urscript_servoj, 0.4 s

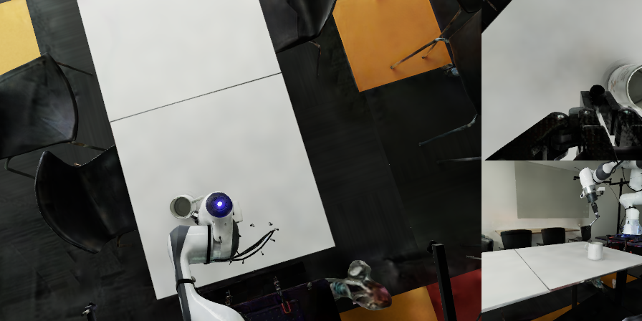R joints 39 17 -41 -115 27 113 33, 533 61 281, -20 26 -95, 77 64 1, 15. Camera 613 -89 1557, 8 -2 -100, -31 -95 0
servoj([0.6723, 0.2951, -0.7095, -2.0125, 0.4732, 1.9744, 0.5677])
rq_move(213)

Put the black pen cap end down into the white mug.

servoj([0.5572, 0.5289, -0.6067, -1.6925, 0.6449, 1.7314, 0.5762])
rq_move(255)
